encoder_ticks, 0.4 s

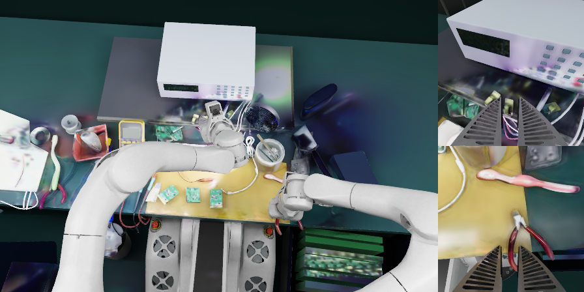R joints 34 -53 -151 -124 157 -13 -47, 376 -225 40, 5 0 -100, -10 -100 0, 29. L joints -16 1 132 -83 -165 -28 60, 684 31 131, 65 25 -72, 37 -93 1, 28. Camera 58 -17 1316, 40 0 -92, 5 -100 2
2434,1447,326,640,3834,1898,1516,29,1863,2055,3553,1106,175,1731,2736,28

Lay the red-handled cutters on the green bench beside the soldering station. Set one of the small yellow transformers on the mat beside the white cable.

2412,1457,327,651,3823,1906,1525,30,1881,2051,3565,1121,188,1741,2718,31
